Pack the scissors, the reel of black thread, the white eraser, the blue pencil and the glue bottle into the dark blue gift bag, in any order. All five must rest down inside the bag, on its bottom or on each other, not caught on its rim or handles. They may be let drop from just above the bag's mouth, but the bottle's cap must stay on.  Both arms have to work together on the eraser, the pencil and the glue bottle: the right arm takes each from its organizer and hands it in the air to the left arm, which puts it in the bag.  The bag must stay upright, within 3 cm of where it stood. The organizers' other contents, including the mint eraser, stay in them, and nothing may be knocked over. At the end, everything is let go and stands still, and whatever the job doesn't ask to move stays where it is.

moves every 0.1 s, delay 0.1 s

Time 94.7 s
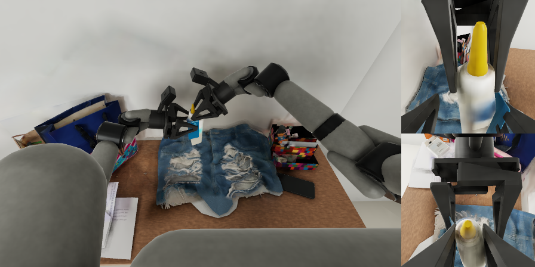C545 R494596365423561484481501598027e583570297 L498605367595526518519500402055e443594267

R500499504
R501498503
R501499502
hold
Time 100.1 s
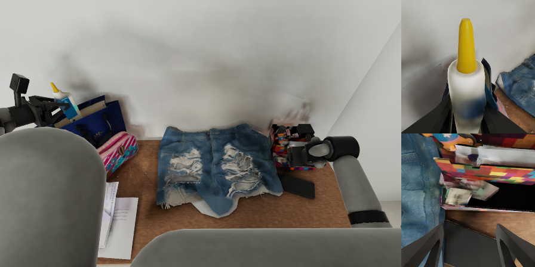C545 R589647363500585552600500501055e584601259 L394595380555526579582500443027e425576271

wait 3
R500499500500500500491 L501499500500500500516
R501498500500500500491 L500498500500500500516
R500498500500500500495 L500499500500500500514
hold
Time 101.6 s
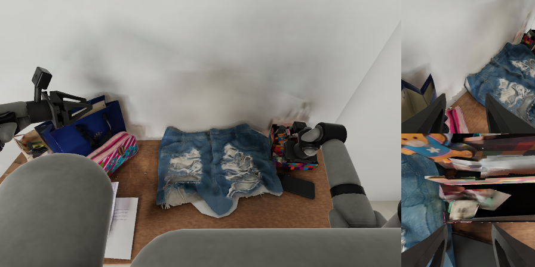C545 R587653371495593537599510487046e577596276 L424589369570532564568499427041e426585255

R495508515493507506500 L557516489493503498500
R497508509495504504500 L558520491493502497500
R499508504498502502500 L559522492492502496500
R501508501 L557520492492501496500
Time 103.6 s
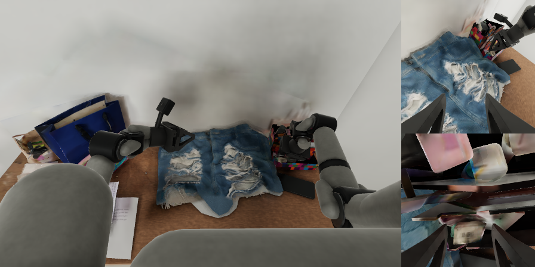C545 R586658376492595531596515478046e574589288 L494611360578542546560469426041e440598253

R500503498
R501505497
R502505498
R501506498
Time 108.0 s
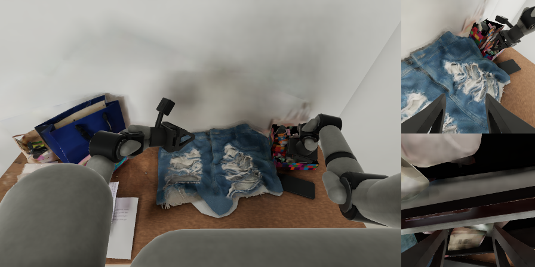C545 R595662374495597524596511473046e576583293 L494611360578542546560469426041e440598253

R496500500497502499500
R496501500
R497503500
R498505500
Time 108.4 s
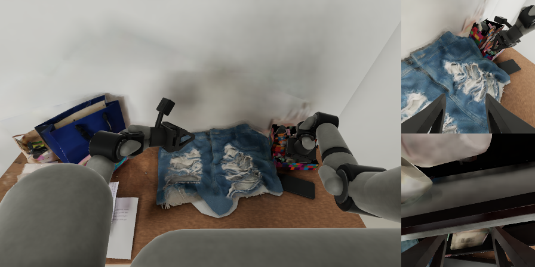C545 R594662374497598521595509471046e575580295 L494611360578542546560469426041e440598253

R499504499
R498502498
R498501499
R498501499
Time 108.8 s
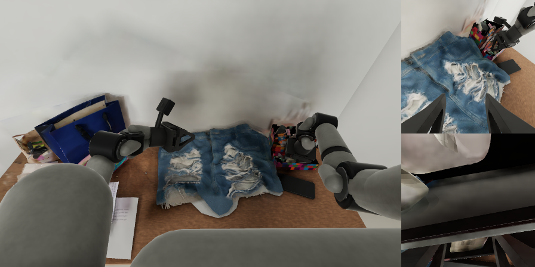C545 R594663374498598522595509471046e575580296 L494611360578542546560469426041e440598253

R498502498
R498501498
R498500500
hold
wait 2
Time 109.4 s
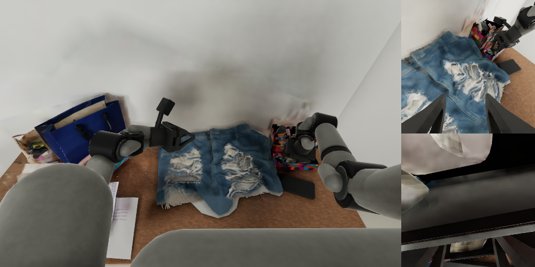C545 R594663374498598521595508471046e575579296 L494611360578542546560469426041e440598253

hold
hold
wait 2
R499499500500504500495
R497499501499508500495
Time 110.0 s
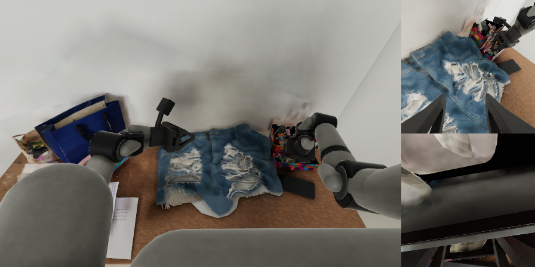C545 R594663374498598521595509470046e574579296 L494611360578542546560469426041e440598253

R495500501499512499495
R493500501499513500495
R493499502500511500495
R493499502500509500495e483491509
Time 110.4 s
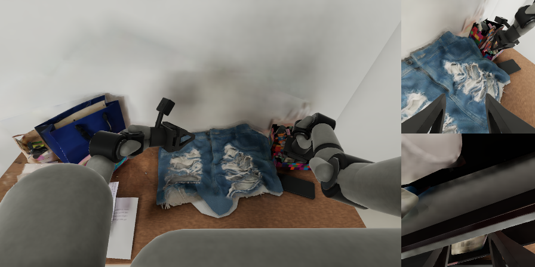C545 R593663375502598521589508454038e569578299 L494611360578542546560469426041e440598253

R495500502500505500495e487492507
R494499502500501500495
R499499500500500500495
R499500499500500501495
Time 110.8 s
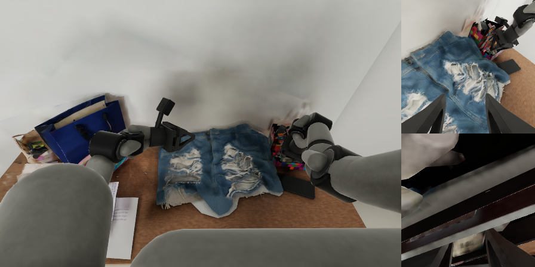C545 R592663375503598521585508449030e566576301 L494611360578542546560469426041e440598253

R500500499500500500495
R502500498500500500495
R502500498499500500495
R501501498499500500495
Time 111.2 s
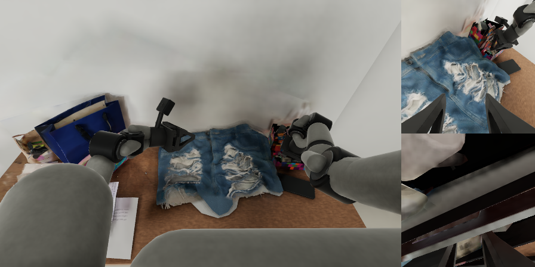C545 R592663376503598521585509449024e565576300 L494611360578542546560469426041e440598253

R500500499500500500495
R500500499500500500495
R500501498499500500495
R500500498499500500508
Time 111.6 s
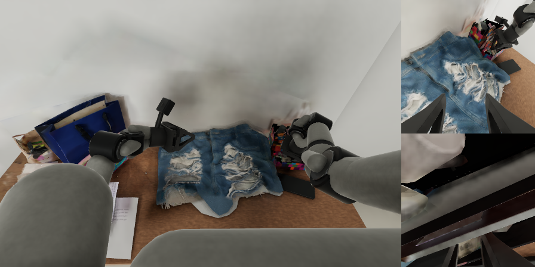C545 R592663376503598521585509449021e566576301 L494611360578542546560469426041e440598253

hold
hold
hold
hold
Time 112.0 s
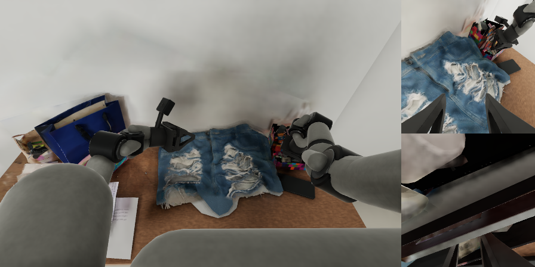C545 R592662376503598521585509449021e566576301 L494611360578542546560469426041e440598253

R500500499500500500514
R500500499500500500510
R499496500501497500505
R499491501502494499500e487515491
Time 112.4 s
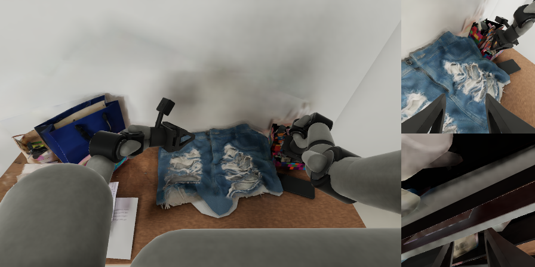C545 R592662375503598521586508450031e565578299 L494611360578542546560469426041e440598253

R500491502504491498500e488518488
R497491505505490499500
R500494503503494499500
R505496501
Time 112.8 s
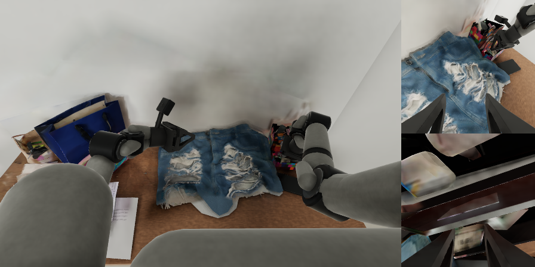C545 R589661375501597524592509461031e562584295 L494611360578542546560469426041e440598253

R507494504
R506493504
R506493505
R506493504
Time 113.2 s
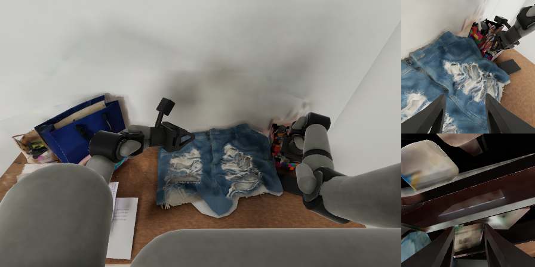C545 R590661374501597524592509461031e563585295 L494611360578542546560469426041e440598253

R504494504
R503495503
R501497503
R501497502
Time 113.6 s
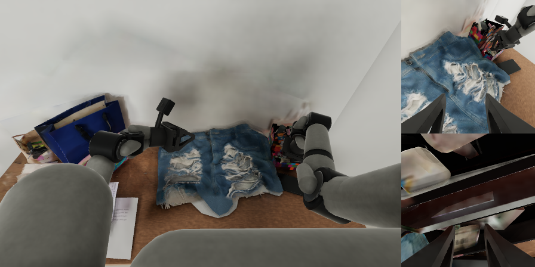C545 R591661374502597524592508461031e563585295 L494611360578542546560469426041e440598253

R501497502
R500498501
R500498501
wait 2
R499498500502497499522
R499496500504494499522
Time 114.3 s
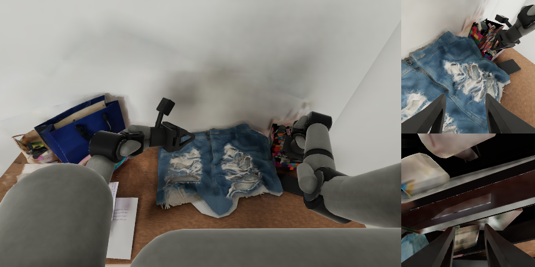C545 R591660375502597526592509461035e563585294 L494611360578542546560469426041e440598253

R499498497504491499512
R499503492503489500500
R499502492504488500500
R500499494505489499500
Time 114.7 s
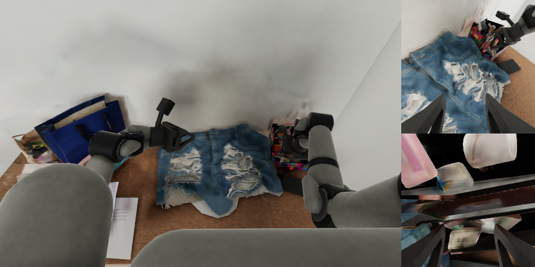C545 R591657377498594534597510478052e568591288 L494611360578542546560469426041e440598253

R500500494504491499500
R499501495503492500500
R498501497502496501500
R499501498
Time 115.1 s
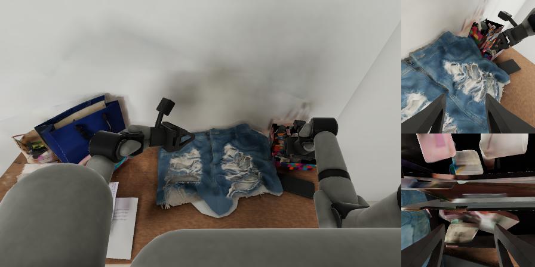C545 R591657375496592538599509488052e572594282 L494611360578542546560469426041e440598253

R497501499
R496501499
R497501499
R498501499
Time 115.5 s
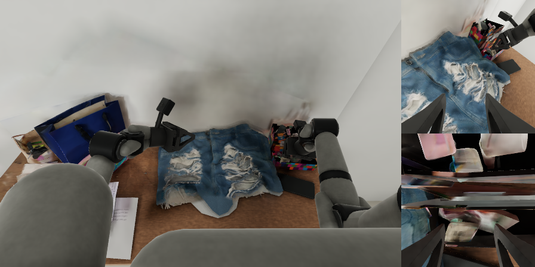C545 R591657375495592538599510489052e573594282 L494611360578542546560469426041e440598253

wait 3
R497500500498499500500
R495501499496499501500
R494502498495499501500
R495499500496499501500
